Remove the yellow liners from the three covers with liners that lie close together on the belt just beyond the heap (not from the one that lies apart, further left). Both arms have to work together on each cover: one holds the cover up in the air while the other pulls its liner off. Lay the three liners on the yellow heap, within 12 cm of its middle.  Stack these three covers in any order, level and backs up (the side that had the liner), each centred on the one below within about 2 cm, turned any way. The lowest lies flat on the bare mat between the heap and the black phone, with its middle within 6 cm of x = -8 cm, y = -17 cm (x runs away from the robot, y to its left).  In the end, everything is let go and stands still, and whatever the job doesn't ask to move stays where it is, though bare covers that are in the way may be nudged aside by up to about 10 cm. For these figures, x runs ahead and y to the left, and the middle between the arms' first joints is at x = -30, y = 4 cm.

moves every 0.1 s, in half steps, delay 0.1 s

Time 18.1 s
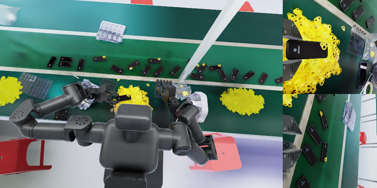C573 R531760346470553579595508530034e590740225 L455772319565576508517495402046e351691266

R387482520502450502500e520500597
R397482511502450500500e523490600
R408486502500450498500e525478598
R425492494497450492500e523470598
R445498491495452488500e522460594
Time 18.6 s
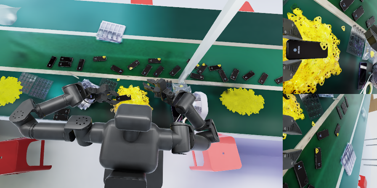C573 R503757347437553557571510569034e596738248 L455772319565576508517495402046e351691266

R465500489495458486500e524452586
R487504489493464485500e523446574
R503506490491468485500e520444565
R518504494491474485500e519444553
R526502498491480485500e516446543
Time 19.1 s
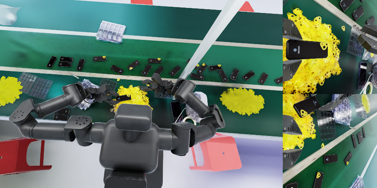C573 R497759341428564526543512589034e601726267 L455772319565576508517495402046e351691266

R530500501493486487500e513452533
R528496502493490489500e512460523
R524496502495494492500e508470517
R514496503498496496500e505482508
R506498503e502492504
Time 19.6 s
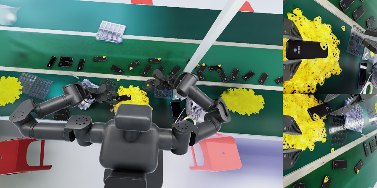C573 R503760340432572514535515593034e604717274 L455772319565576508517495402046e351691266

R502498504
hold
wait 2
R490500497502496498500e495502508
R461504487502484498500e481508530
R421508471504470496500e459514556
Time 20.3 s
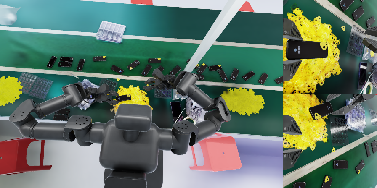C573 R502760340433573512532514594034e602716277 L455772319565576508517495402046e351691266

R396510459507460491500e441512577
R387510448511452485500e428502591
R395510445514450481500e422490593
R413510449516452481500e425480581
R440510459514462481500e437476564
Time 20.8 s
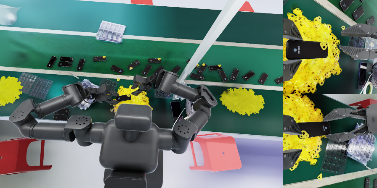C573 R478763330441581495496504600034e588717295 L455772319565576508517495402046e351691266

R466506473509478487500e459480540
R485500487504490496500e483490518
hold
hold
hold
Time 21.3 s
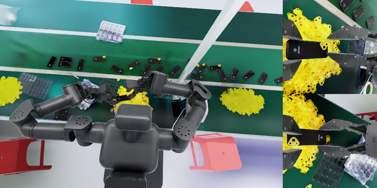C573 R472765325448585491483500598034e580714303 L455772319565576508517495402046e351691266

hold
R494520499498500502500
R492542495496502504500
R497540492496502502495
R503522494
R502506500500500500495
R502504500500500498495
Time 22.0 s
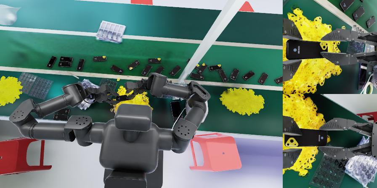C573 R471770324446584490483500598030e581717301 L455772319565576508518495402046e351691266

R502504502500500498495
R502504502500502500495
R502504504500502500495
R502502500498500500495
R502502500500500500495
